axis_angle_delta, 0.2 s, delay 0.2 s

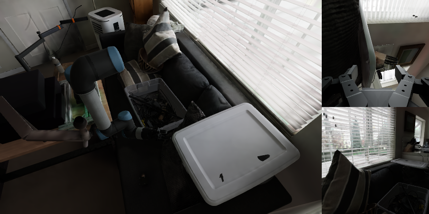R 411 -541 357, 75 -59 29, -27 12 95, 67. Camera 202 -972 1180, 24 60 -76, 92 -38 -1

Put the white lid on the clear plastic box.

position: 4.2 -3.5 0.5; rotation: -0.90 -0.16 0.40 0.1; gripper: 6.8
